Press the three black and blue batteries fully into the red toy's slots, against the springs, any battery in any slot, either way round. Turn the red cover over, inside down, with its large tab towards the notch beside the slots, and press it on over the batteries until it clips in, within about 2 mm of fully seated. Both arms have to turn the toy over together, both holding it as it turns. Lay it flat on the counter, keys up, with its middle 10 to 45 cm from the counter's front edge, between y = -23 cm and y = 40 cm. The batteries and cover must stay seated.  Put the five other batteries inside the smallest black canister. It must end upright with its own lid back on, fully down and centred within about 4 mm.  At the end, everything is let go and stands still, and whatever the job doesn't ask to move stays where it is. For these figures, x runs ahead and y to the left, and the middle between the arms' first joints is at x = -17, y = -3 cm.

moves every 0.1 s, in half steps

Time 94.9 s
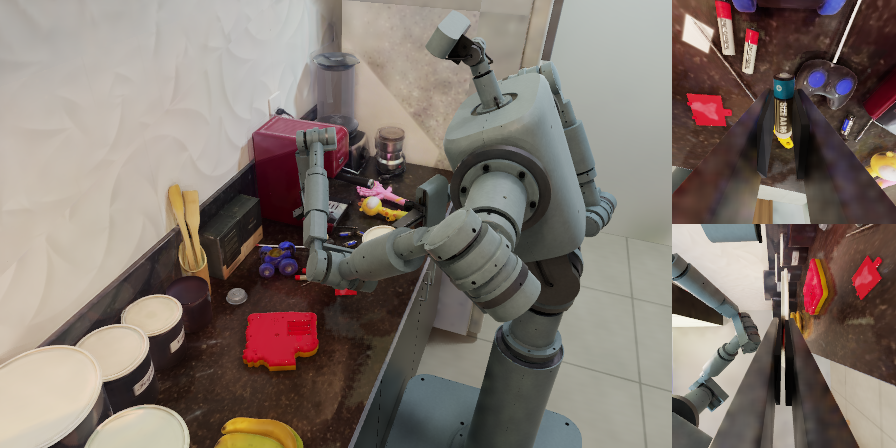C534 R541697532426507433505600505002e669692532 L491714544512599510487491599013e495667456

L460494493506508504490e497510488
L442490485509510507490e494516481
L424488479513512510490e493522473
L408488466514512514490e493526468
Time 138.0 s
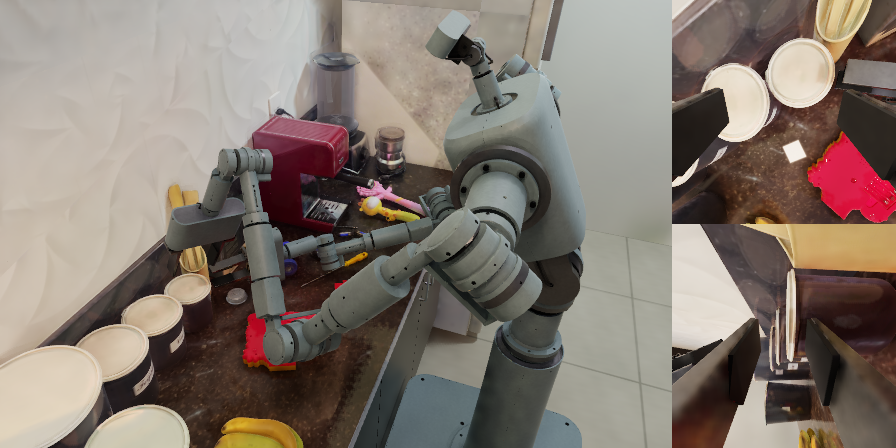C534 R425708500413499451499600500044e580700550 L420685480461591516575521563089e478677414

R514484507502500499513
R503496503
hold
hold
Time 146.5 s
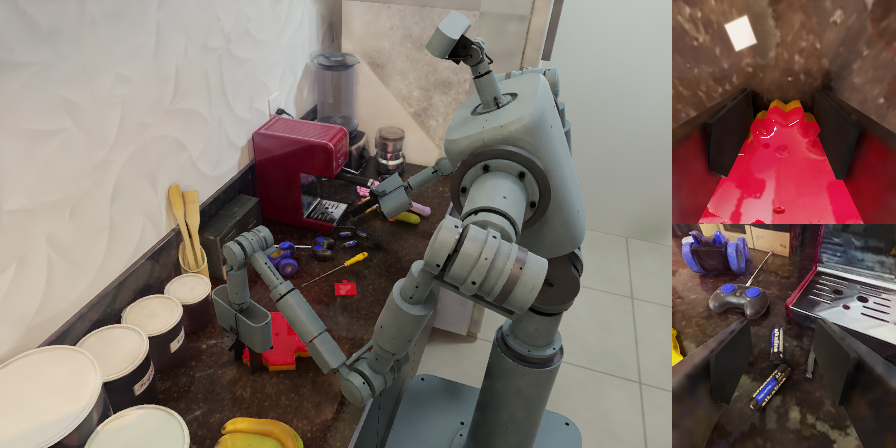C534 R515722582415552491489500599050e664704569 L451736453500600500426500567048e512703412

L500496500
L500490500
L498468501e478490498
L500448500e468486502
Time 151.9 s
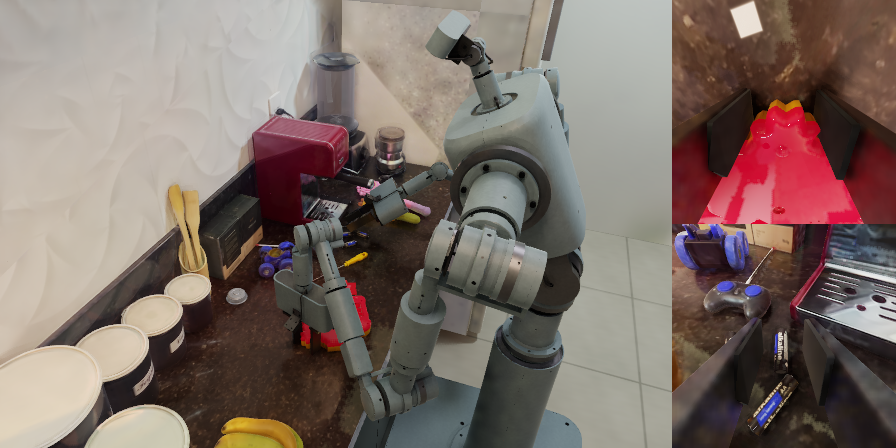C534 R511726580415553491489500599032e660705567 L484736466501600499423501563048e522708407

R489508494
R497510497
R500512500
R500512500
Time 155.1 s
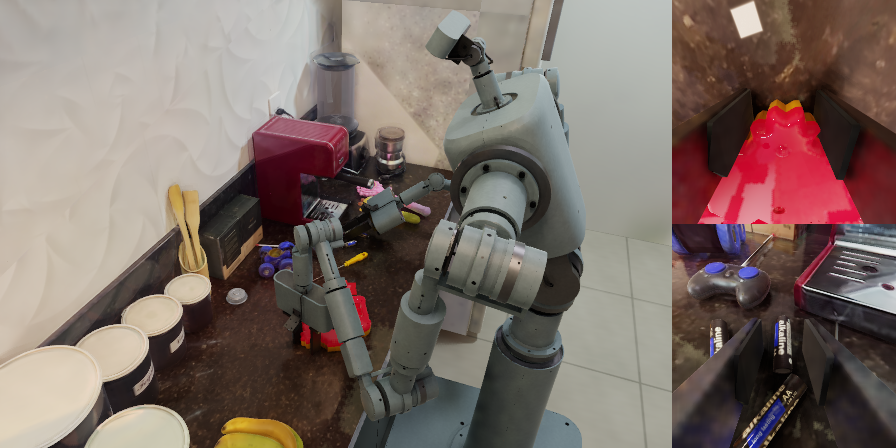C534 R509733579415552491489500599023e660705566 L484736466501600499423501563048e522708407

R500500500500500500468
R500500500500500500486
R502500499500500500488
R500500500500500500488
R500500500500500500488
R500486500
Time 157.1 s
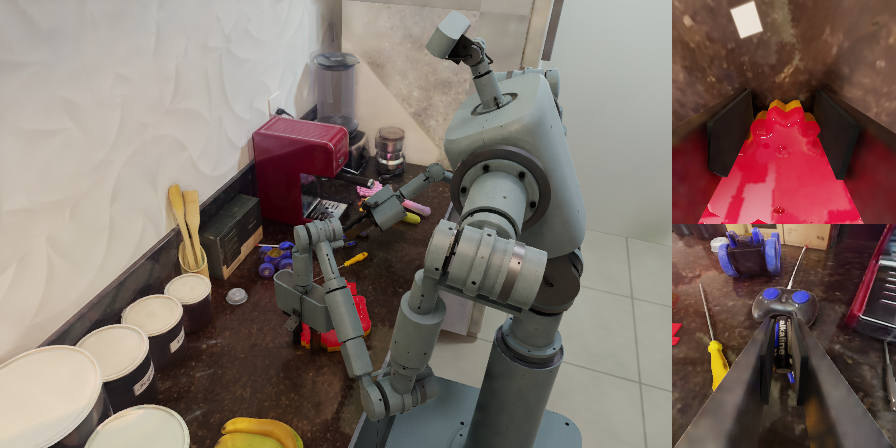C534 R508724562420556479484512598013e654707564 L484736466501600499423501563048e522708407

R466492350479484485490e424522488
R472488336482482482490e413522488
R478482332485482480490e405518489
R489478331489482479490e398514488
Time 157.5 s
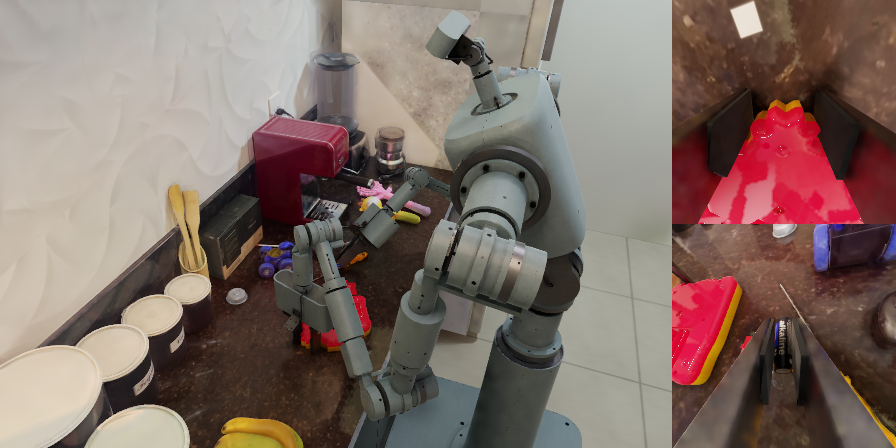C534 R504723526433564462475529592013e635711561 L484736466501600499423501563048e522708407

R502474341495484478490e392508490
R511476359504488479490e390502491
R519480382512492482490e389496492
R523484404517496484490e392490495
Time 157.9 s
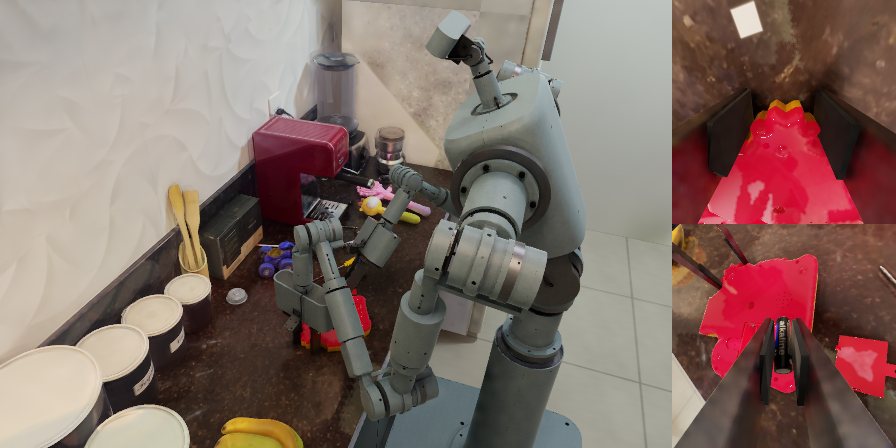C534 R508720498448576461475530592013e612712559 L484736466501600499423501563048e522708407

R523486430523500486490e394484494
R520486455526506494490e403478495
R515486472525510498490e412476495
R512488487524510501490e420474496
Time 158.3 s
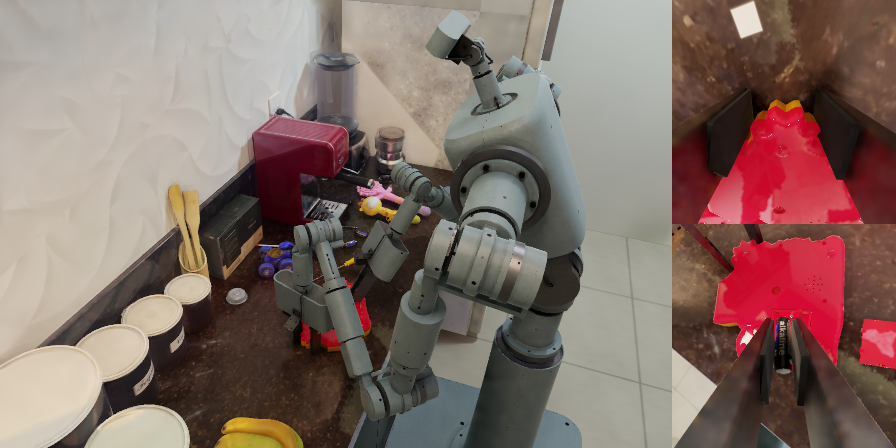C534 R512718490451585479483514598013e592707558 L484736466501600499423501563048e522708407

R507488497524512505490e434476497
R502488504518512508490e447478498
R502490504513508505490e465484499
R499494503508504503490e478490498
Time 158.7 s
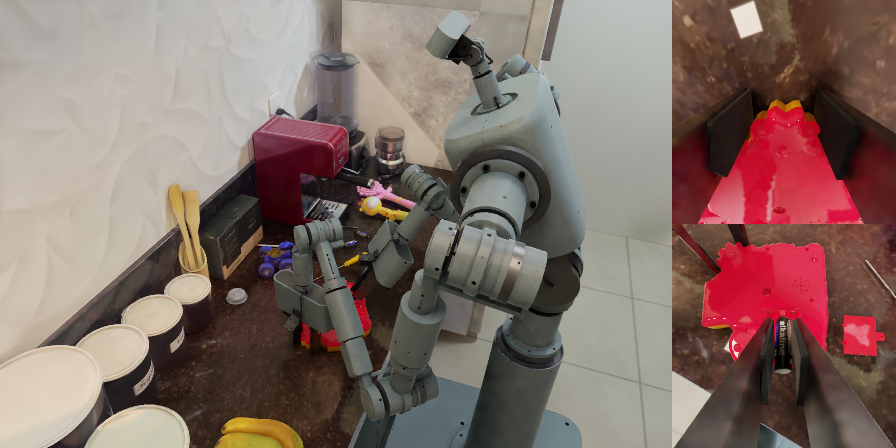C534 R513716490447585494490501600013e582703558 L484736466501600499423501563048e522708407

Re494496500
hold
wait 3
R495514498e507504506
R487542495500502504490e519510514
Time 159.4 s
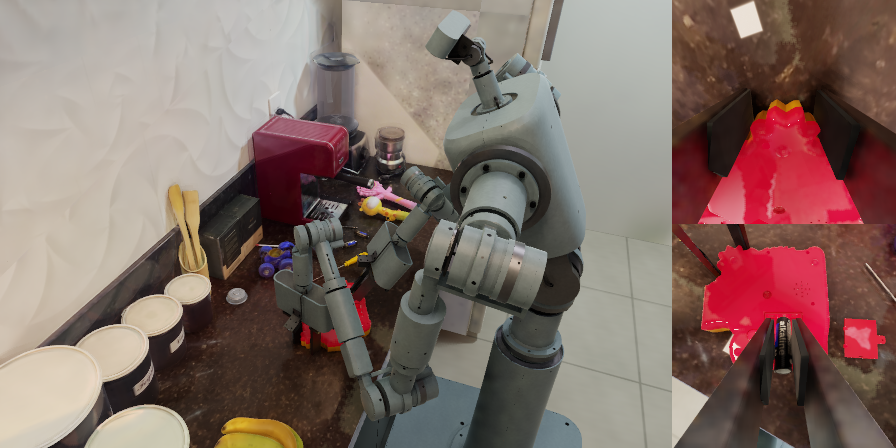C534 R512718490446584494491501600013e582703558 L484736466501600499423501563048e522708407

R490550496e523512519
R498528501e511506511
R501504502
R500500500
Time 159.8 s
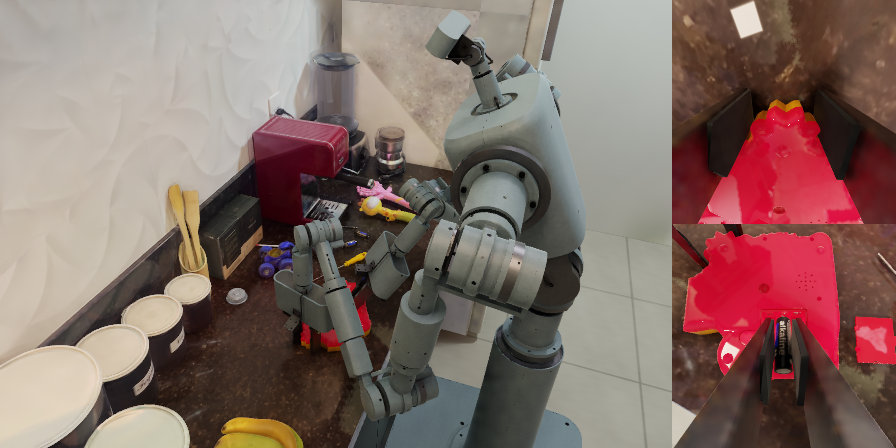C534 R511723489445583495491500600013e584705560 L484736466501600499423501563048e522708407

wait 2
R500510500498496501490
R500518500498494501490
R499516503e543516484
R496512500e552516468
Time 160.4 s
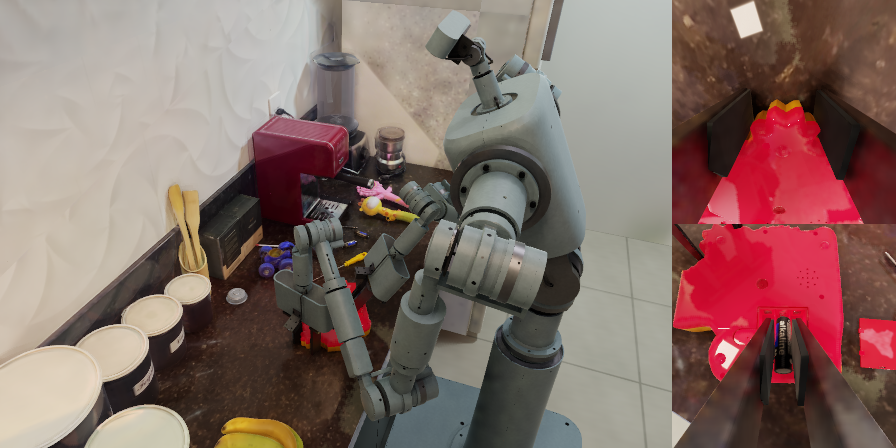C534 R511726490445583493488500599013e589707560 L484736466501600499423501563048e522708407

R497510499
R496504500
R497500499500500500514e514502486
R499500498500500500507e515504485
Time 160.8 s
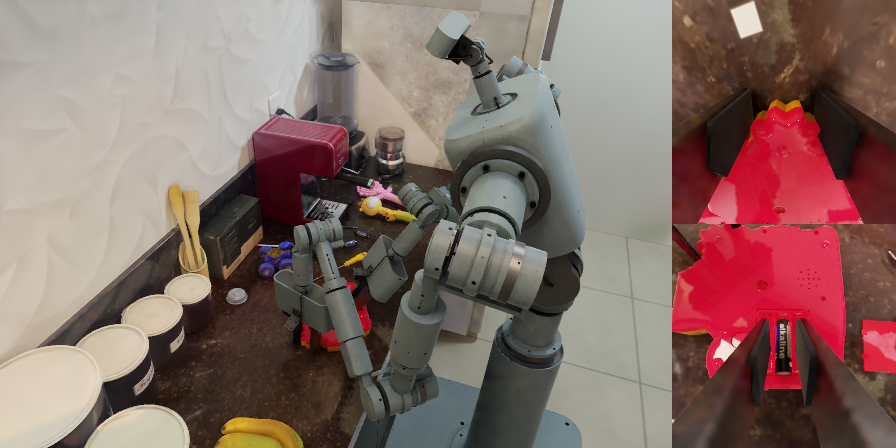C534 R510727490445583493489501599021e592708557 L484736466501600499423501563048e522708407

hold
hold
hold
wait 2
R514488503498500512500
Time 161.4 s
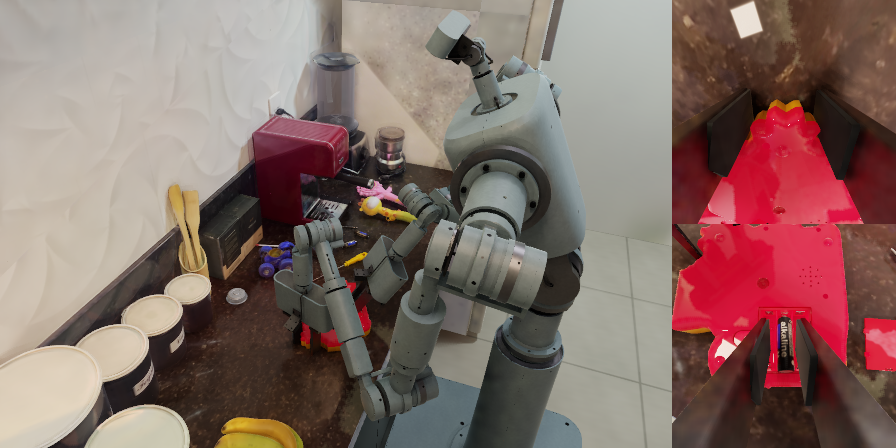C534 R510727489445583493489501599020e593708557 L484736466501600499423501563048e522708407

R528476506497502525500
R537478506498502527505e573522520
R538478504497500525505e585520513
R525490503498500512500
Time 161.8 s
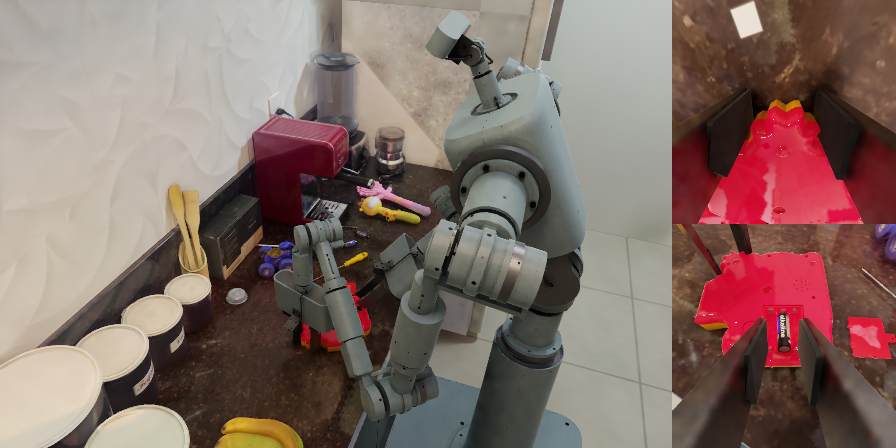C534 R517721490429570492489501599024e607712561 L484736466501600499423501563048e522708407

R508502503
hold
hold
R500500500500500500476
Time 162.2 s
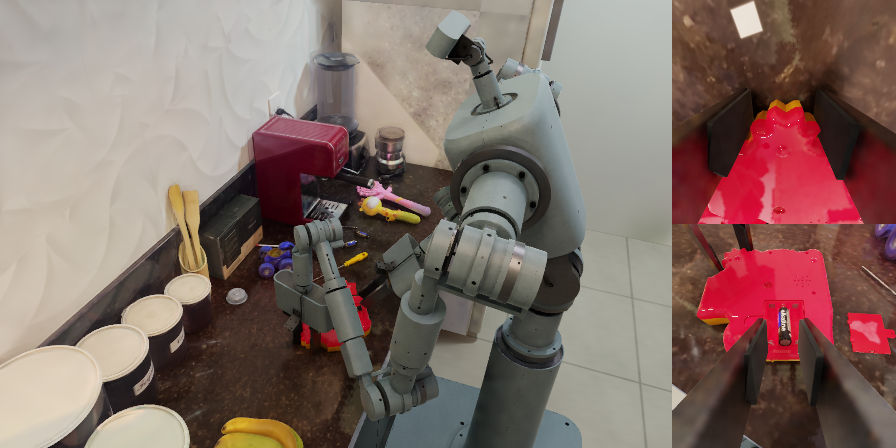C534 R518721490429570492489501599016e608712561 L484736466501600499423501563048e522708407

R500500500500500500476
R500500500500500500493
hold
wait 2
R496506500
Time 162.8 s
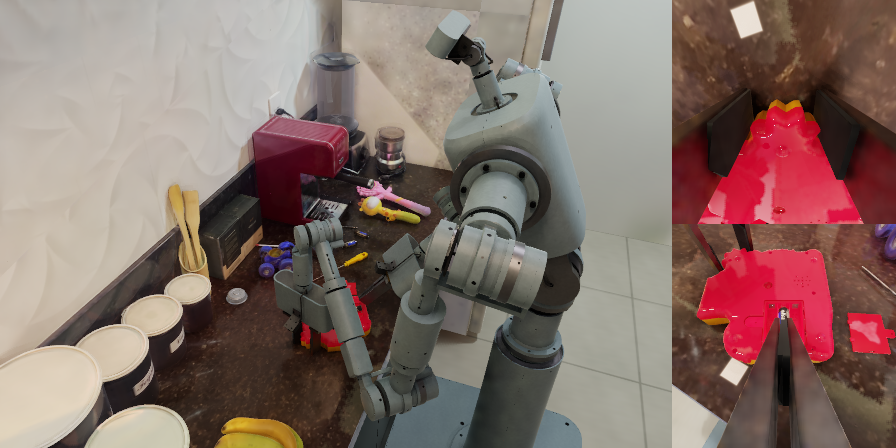C534 R517721490429570492489501599000e609712561 L484736466501600499423501563048e522708407

R491512499
R491516499499502503500e535504486
R494510500e545504479
R498510501
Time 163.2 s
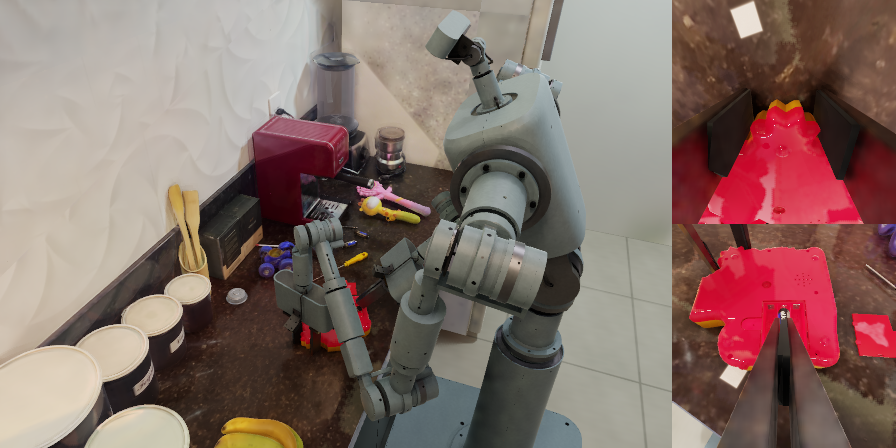C534 R516724490428569492490501600000e614712559 L484736466501600499423501563048e522708407

R491506499
R488504498e518498480
R489504500e524498475
R496504500
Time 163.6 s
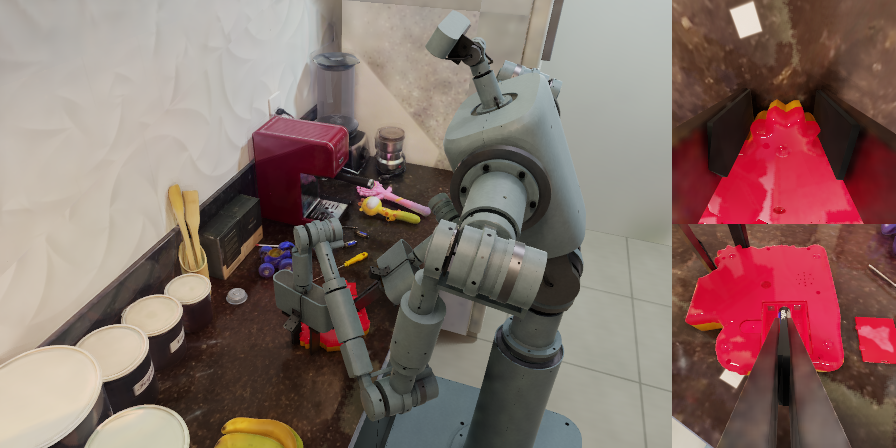C534 R514725490428569492490501599000e616712557 L483736466500600500422500563048e522708407

R493504499
R493506499
R498508501e520498485
R501508502e525498483
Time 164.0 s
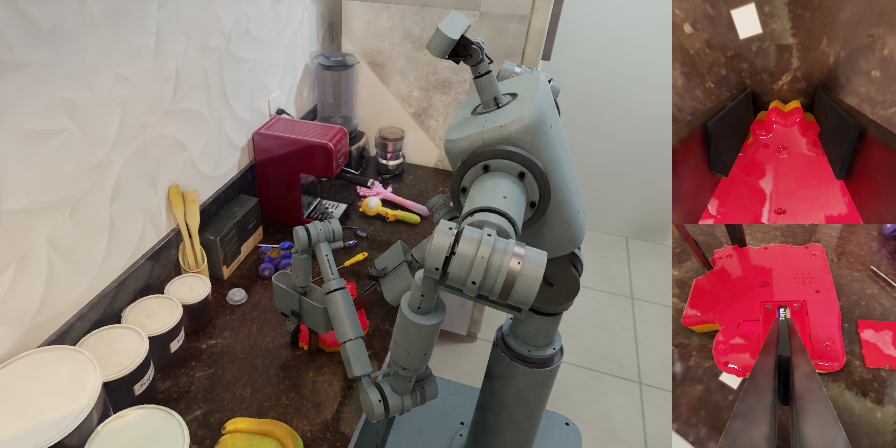C534 R513726490428569492490501599000e618712555 L483736465500600499421500562048e521708406

R502510499
R498506501
R500506500
R500508500e518498486
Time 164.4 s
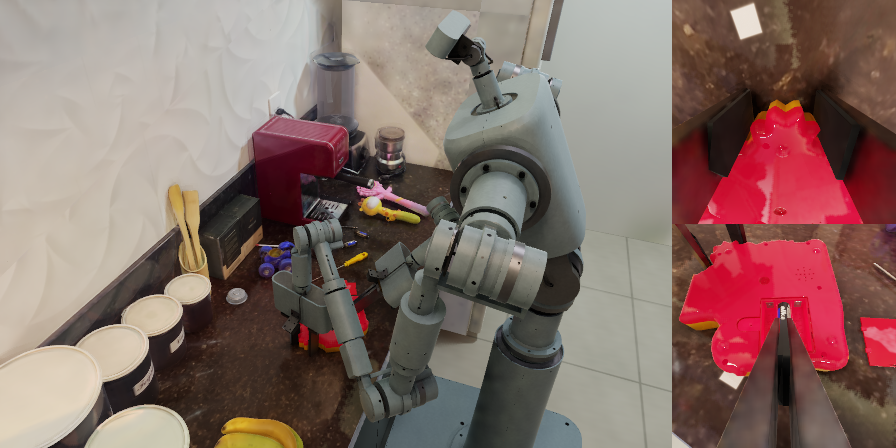C534 R512727490428569492490501599000e620712554 L482736465499600499421500562048e521708406

R500508500e520498485
R503508501
R500500500
R500500500
R501502502
R503498501
R503498501
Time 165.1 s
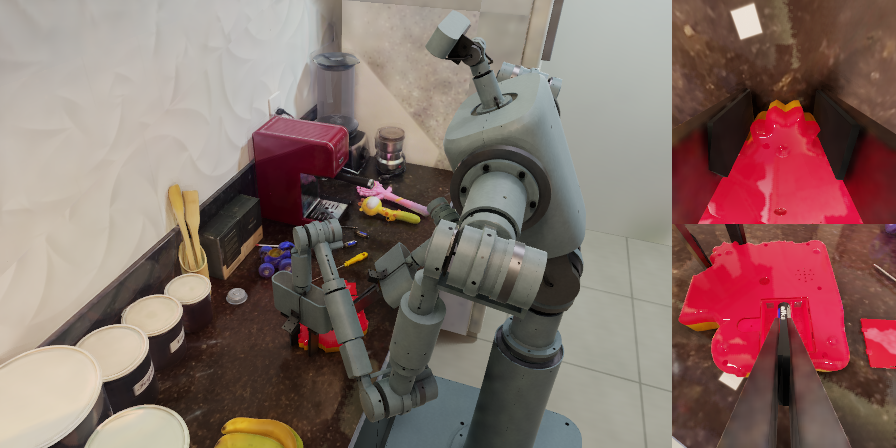C534 R512727490428569492490501599000e622712553 L482736465499600499421500562048e521708406

R503498501
hold
R503490501
R503480501
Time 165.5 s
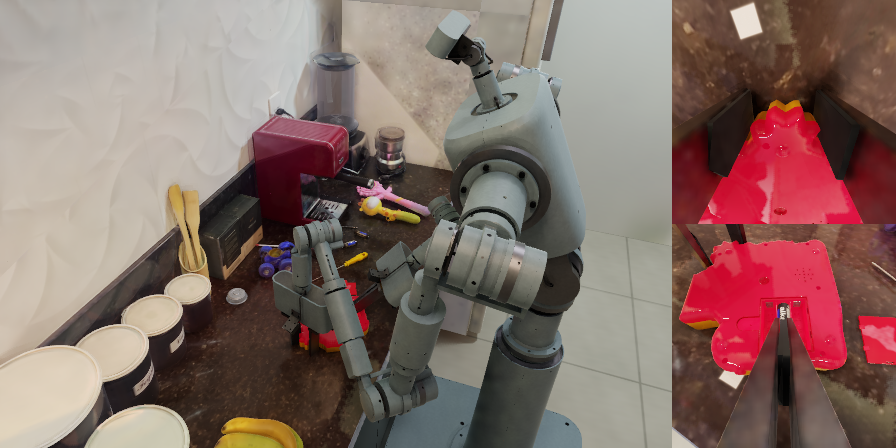C534 R513726490428569492490501600000e622712553 L483736465500600499422500563048e521708406

R493488499
R484498498
R488508498e506498493
R496518500e516500498
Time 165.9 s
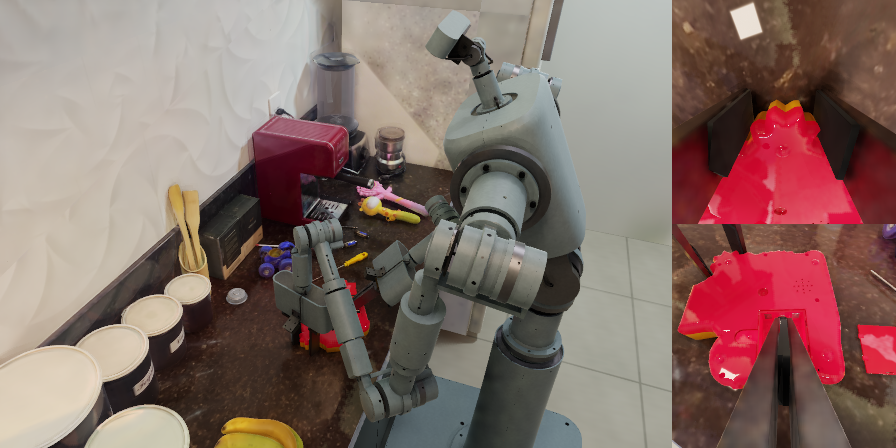C534 R511725490428569492490501600000e621712551 L483736465500600499423501563048e521708406

R503492501
R503460501
R486446497499500507540
R471440497499500513540
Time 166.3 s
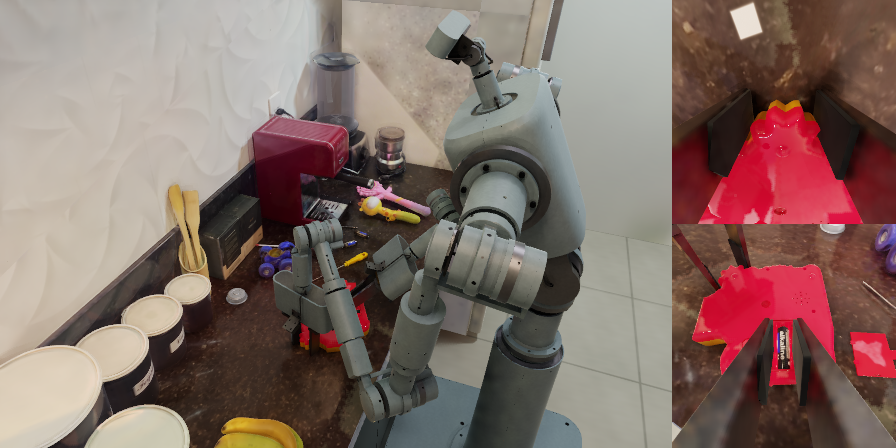C534 R510719490426567492490501600025e621711549 L483736465500600499423501563048e521708406

R482466499499500507540
R496492500499500503520
hold
hold
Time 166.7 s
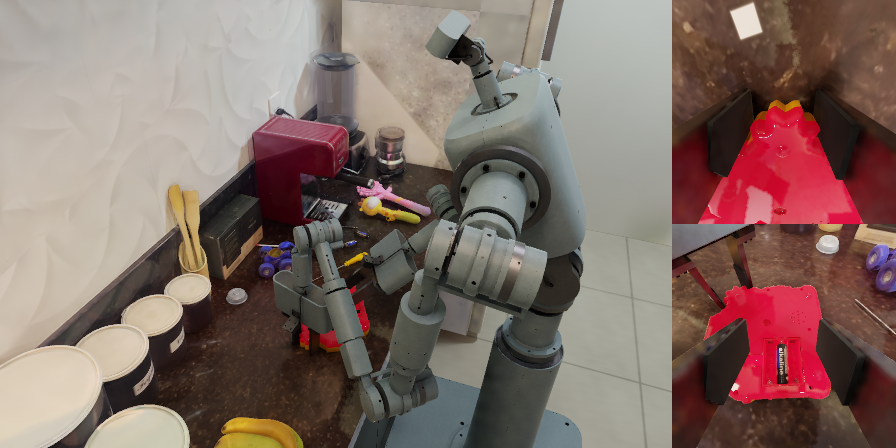C534 R508715490424565492490501600055e620711550 L483736465500600499423501563048e521708406

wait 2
R496512536499510498500e508502510
R488538635499534498500e533508538
R491558746501560502500e563512576
R510556818503574507500e583508596
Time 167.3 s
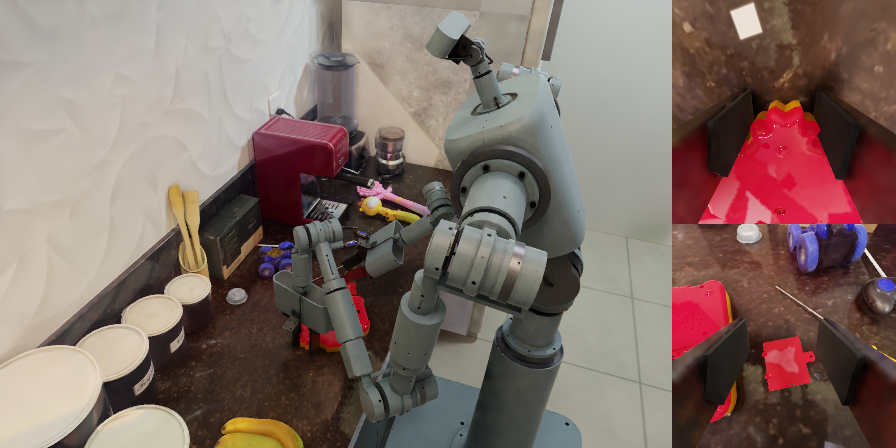C534 R506723527425564516523502597055e628712559 L483736465500600499423501563048e521708406

R537534831509574511500e589500600
R550508784512560514500e574492586
R538494677511536511500e549492556
R517496567505514502500e517496521
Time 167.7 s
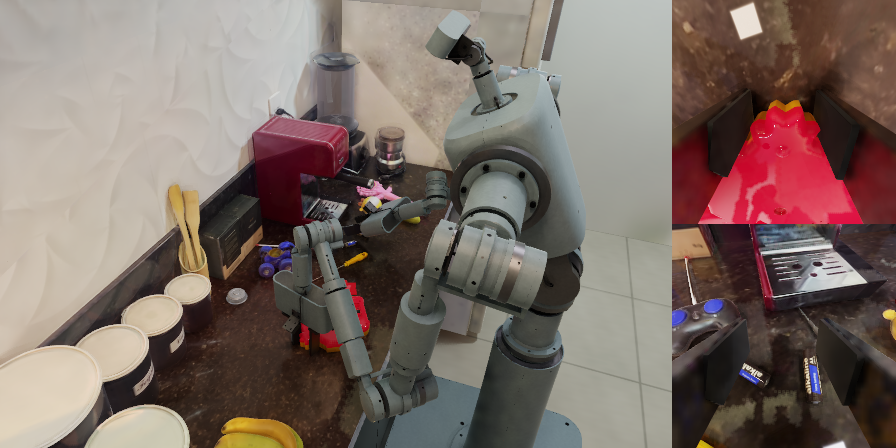C534 R514725578432555548558499582055e641712575 L483736465500600499423501563048e521708406

R502500510
hold
hold
hold
R503502507500500500476
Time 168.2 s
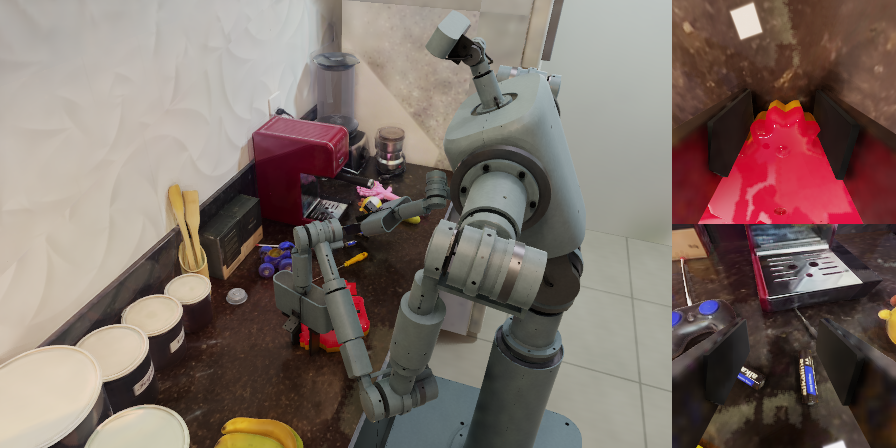C534 R514725578432555549558499582048e642712575 L483736465500600499423501563048e521708406

R505506513500498500476
R508510514500498500491
R507510517
R507508517
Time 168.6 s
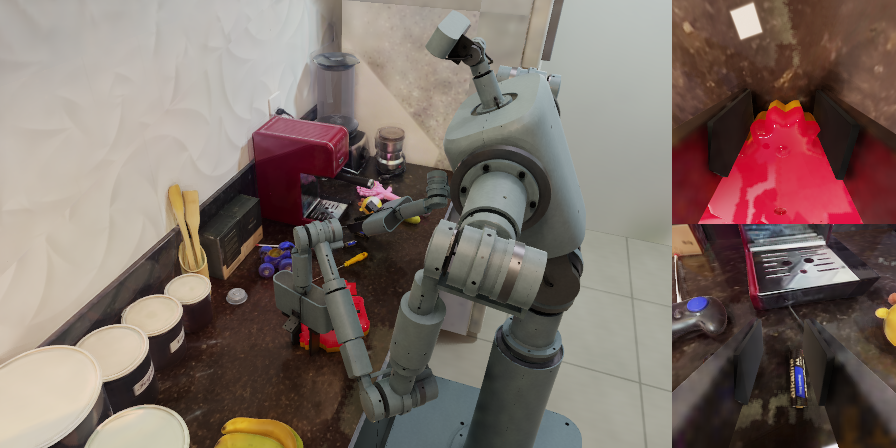C534 R516727581432555548557499582032e644711578 L483736465500600499423501563048e521708406

R507508517
R507508517e518496501
R505506511e515496494
R504510505
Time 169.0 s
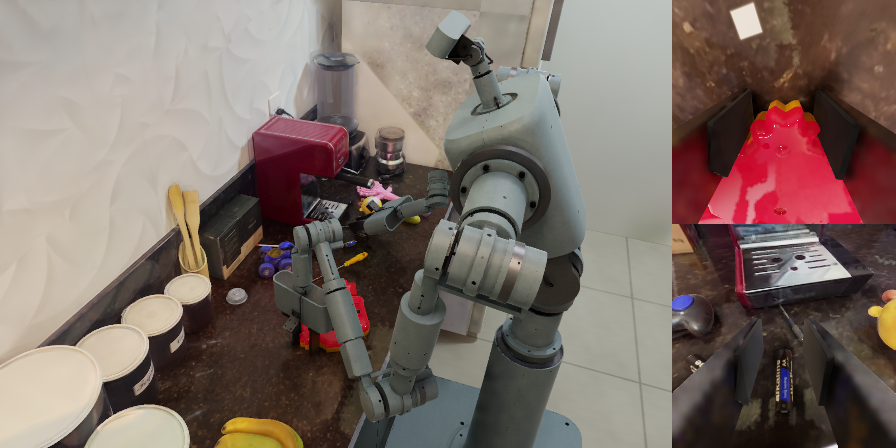C534 R517728583431555548557500582032e647710579 L483736465500600499423501563048e521708406

R501514502
R500512500
R500510500
R500510500
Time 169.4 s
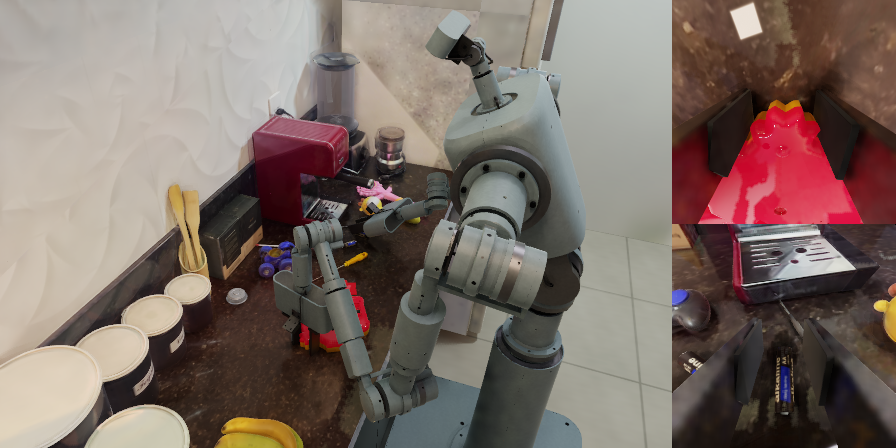C534 R516730584431555548557500582032e647710579 L483736465500600499423501563048e521708406

R500508500
R502508499e510498487
R500508500e509498485
R503508501
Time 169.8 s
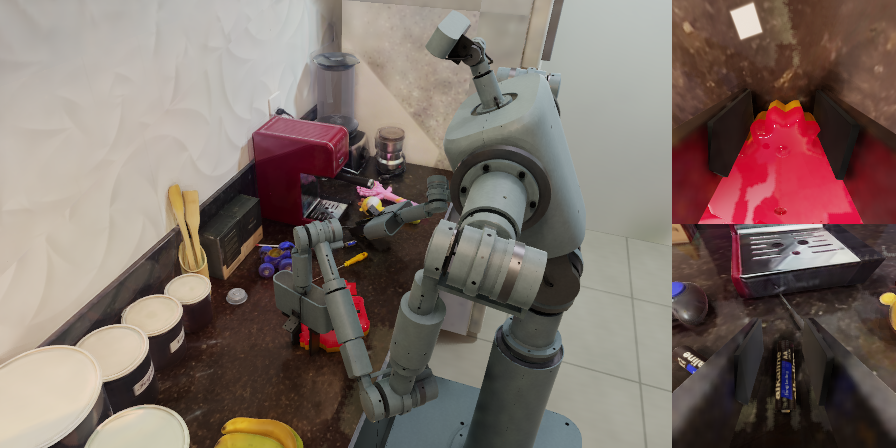C534 R517732583431555547557500582032e649710578 L483736465500600499423501563048e521708406

R501506502
R500506500
R500506500
R500506500
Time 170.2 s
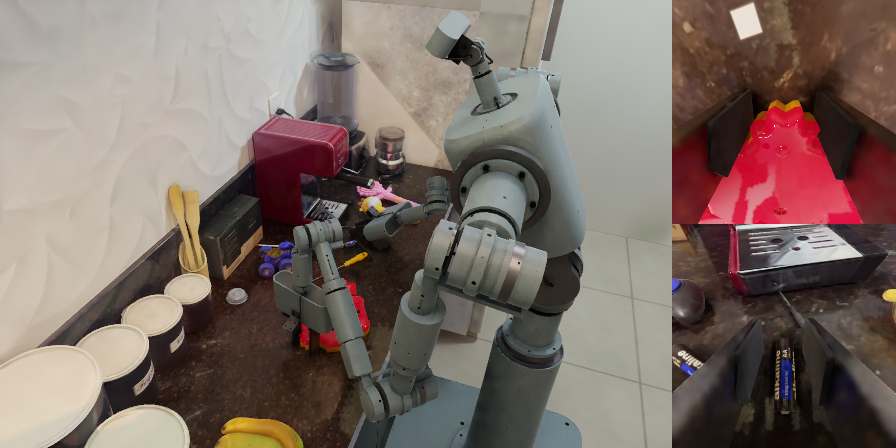C534 R516733584431555548557500582032e649710578 L483736465500600499423501563048e521708406

R500504500
R500504500
R500506500e508498488
R500506500e507498486
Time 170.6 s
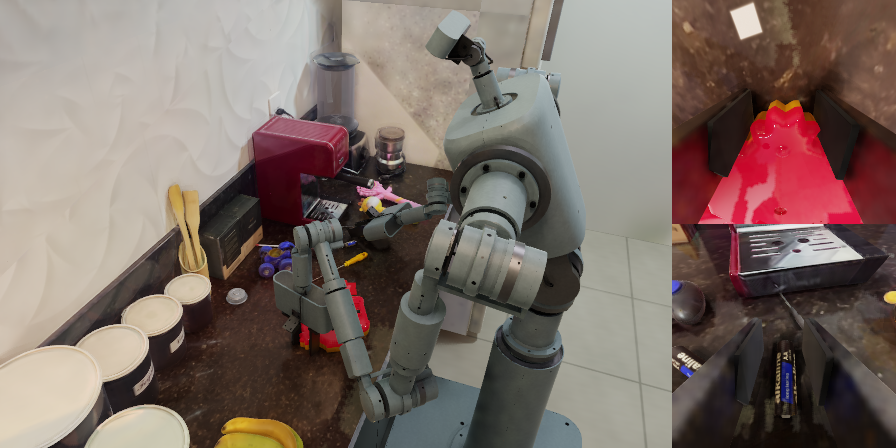C534 R516733584431554548557500582032e650710577 L483736465500600499423501563048e521708406

R502506499
R500500500
hold
R502502499
R502500499
R502498499
hold
R502500499
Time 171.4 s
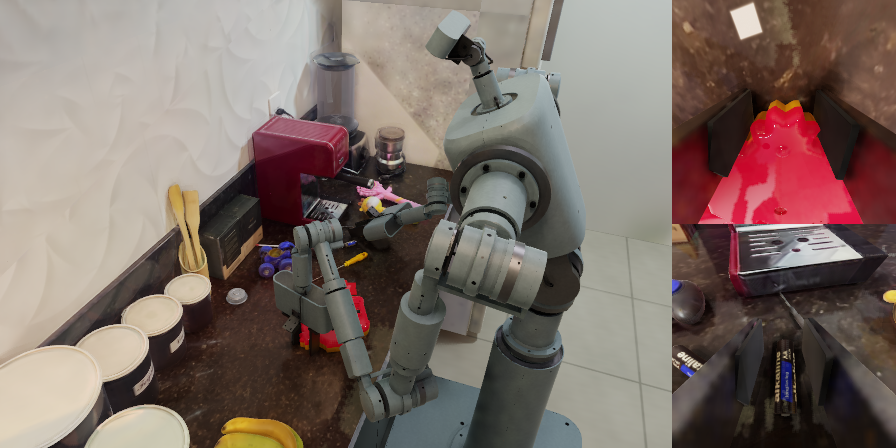C534 R516733584431554548557500582032e650710576 L483736465500600499423501563048e521708406

R502498499
R500500500500500500469
R500500500500500500469
R500500500500500500487
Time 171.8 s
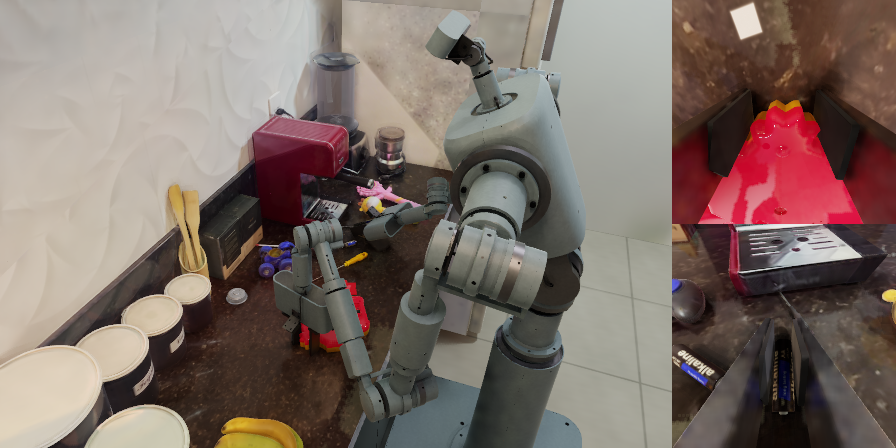C534 R516733583431554548557500582013e650710576 L483736465500600499423501563048e521708406

R500500500500500500488
R500500500500500500488
R500500500500500500488
R501486502
R500472500
R489464474
R480462452
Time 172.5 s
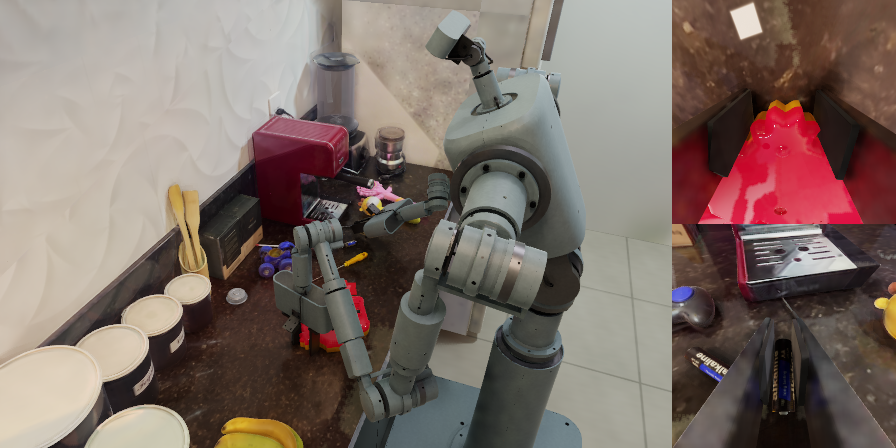C534 R516728580432556548557499582013e648710573 L483736465500600499423501563048e521708406

R484476467
R494492490e498500484
Re504498490
hold
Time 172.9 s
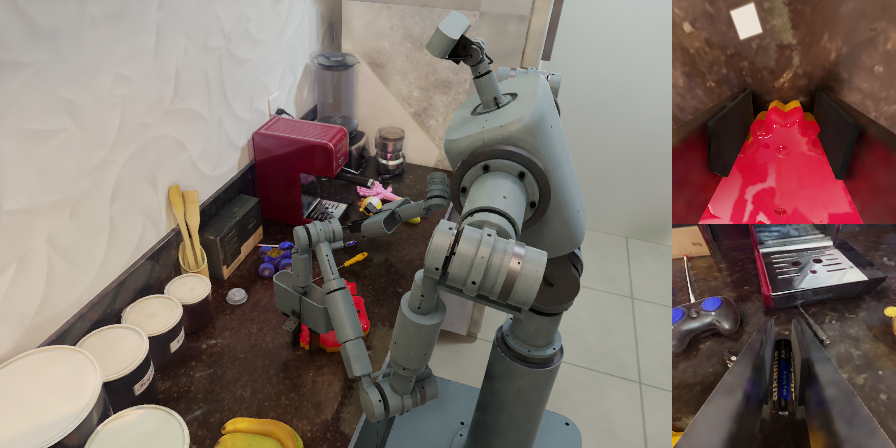C534 R514726577431555547557500582013e645711569 L483736465500600499423501563048e521708406

hold
hold
R491498489502498504490e501500497
R469494456505490513490e501500493
R447488407509478522490e499500487
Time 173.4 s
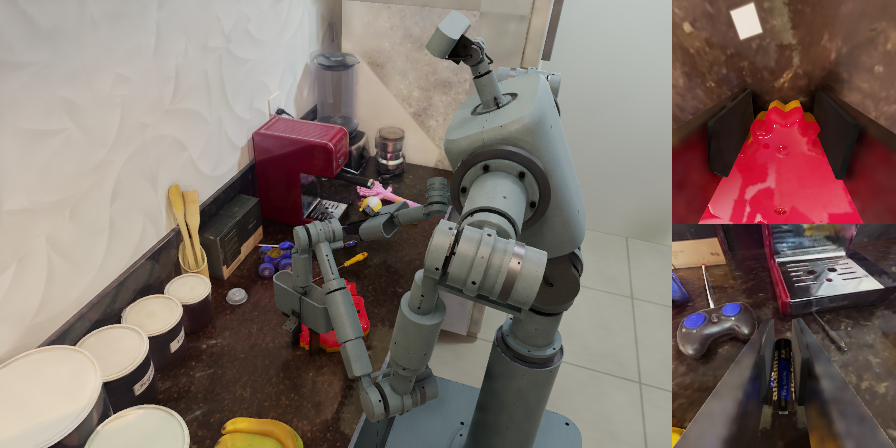C534 R509724571425548545552501585013e645711567 L483736465500600499423501563048e521708406

R437482357512466530490e497500482
R439478309512454534490e497500477
R455478270512446534490e495502476
R483482254508442531490e493502477
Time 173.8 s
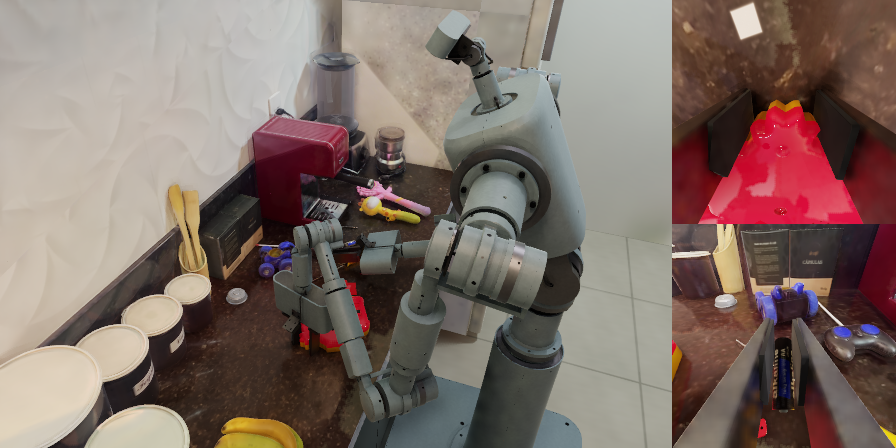C534 R498720534406526522523503597013e645711564 L483736465500600499423501563048e521708406

R511484264506444526490e494500481
R528492309506454519490e494500485
R522498385505472511490e497500493
R510502457501490502490e498500496
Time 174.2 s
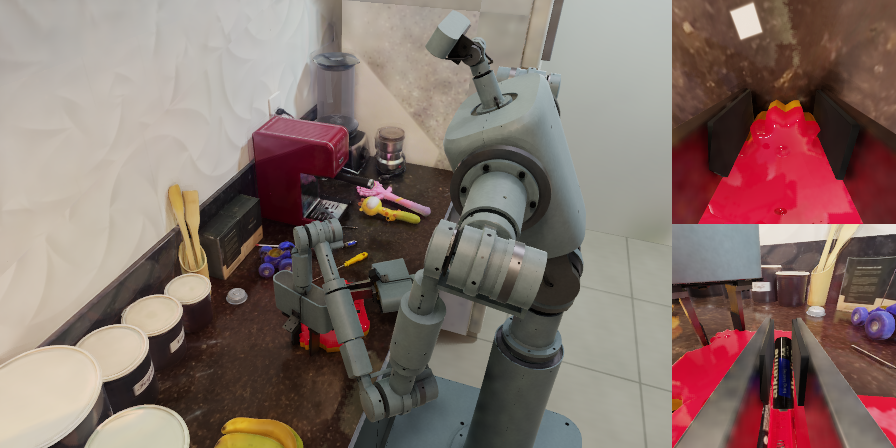C534 R502718493401511489489500599013e644711561 L483736465500600499423501563048e521708406

R501500493
hold
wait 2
R499504498500498500490e498500505
R500514494499494498490e495502513
